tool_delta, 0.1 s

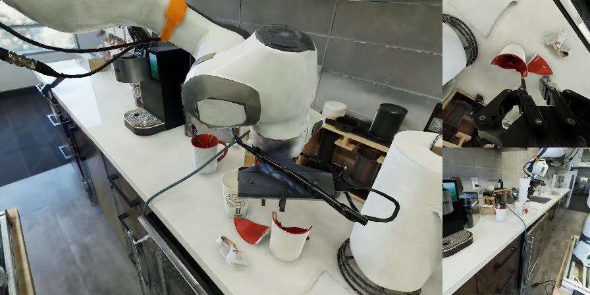R 114 385 399, 12 97 21, -99 9 13, 30. Camera 548, 1 54 84, 100 -2 0

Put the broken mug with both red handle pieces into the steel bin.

R509497502500500497501
